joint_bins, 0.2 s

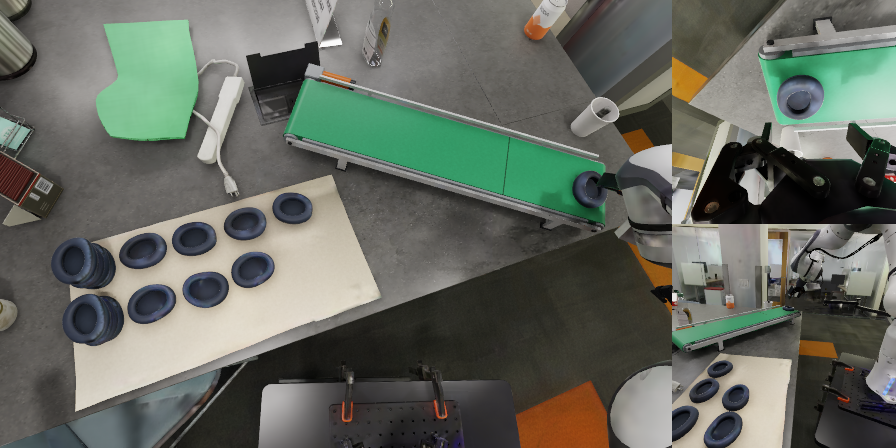R joints -33 27 -7 -105 36 160 -46, 592 -486 182, 49 -21 -85, 40 92 0, 88. Camera 291 202 818, 32 -9 -94, -1 -100 9

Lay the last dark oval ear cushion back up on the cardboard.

128 128 128 127 128 129 128 255
